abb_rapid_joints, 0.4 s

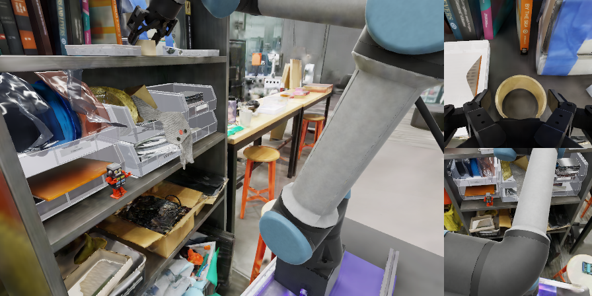R joints -183 -107 96 -123 -77 -13, 507 166 807, 69 19 -69, 27 -96 0, 76. Camera -145 532 769, 63 -68 -38, -73 -68 0
MoveAbsJ [-182.6,-107.1,95.9,-123.3,-77.1,-13.0], vmax, fine, tool0;
g_MoveTo 76.1;

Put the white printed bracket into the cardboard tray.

MoveAbsJ [-183.9,-109.7,94.7,-119.2,-76.2,-13.9], vmax, fine, tool0;
g_MoveTo 76.2;
